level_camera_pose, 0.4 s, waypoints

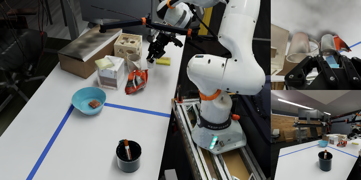R 82 864 1236, -52 79 -33, 40 -12 -91, 36. Camera 987, 0 66 75, 100 0 0
R520716559448579467540488409036

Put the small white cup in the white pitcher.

R521697562423561481507479403000
